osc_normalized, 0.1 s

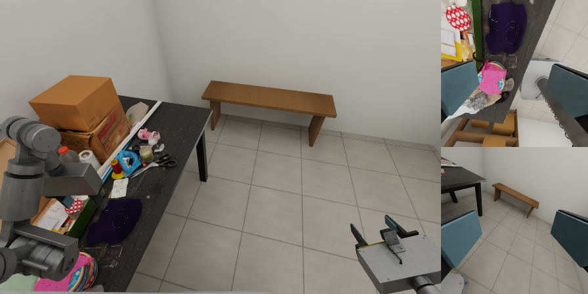R 329 -405 305, 94 1 -35, 13 -94 32, 82. L 399 412 303, -1 -1 -100, 3 -100 1, 82. Base. Camera 74 0 859, 71 1 -70, 1 -100 0

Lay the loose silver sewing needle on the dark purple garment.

[0.000, 0.000, 0.000, 0.000, 0.000, 0.000, -1.00, 0.000, 0.000, 0.000, 0.000, 0.000, 0.000, -1.00, 0.031, -0.005, -0.015]
